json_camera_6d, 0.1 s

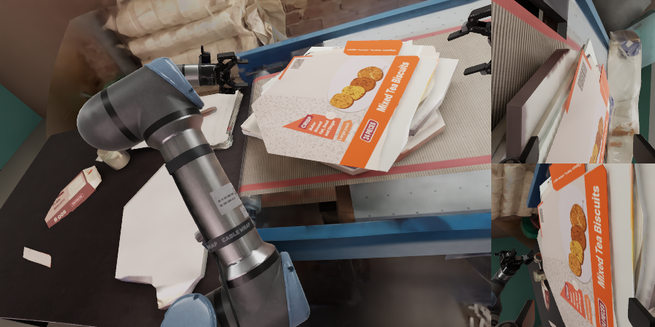R 459 -235 633, -53 7 85, 63 71 33, 88. L 9 -315 1018, 100 -5 7, 2 -67 -74, 87. Camera 899, -35 -59 -73
{"right": {"position": [0.459, -0.235, 0.633], "rotation": [0.574, -0.705, 0.417, 0.625, 0.706, 0.333], "gripper": 0.088}, "left": {"position": [0.009, -0.315, 1.018], "rotation": [-0.084, -0.743, 0.664, 0.016, -0.667, -0.745], "gripper": 0.087}}

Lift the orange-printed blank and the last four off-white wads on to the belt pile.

{"right": {"position": [0.459, -0.235, 0.633], "rotation": [0.574, -0.705, 0.416, 0.625, 0.706, 0.334], "gripper": 0.088}, "left": {"position": [0.007, -0.316, 1.016], "rotation": [-0.087, -0.744, 0.663, 0.018, -0.666, -0.745], "gripper": 0.088}}
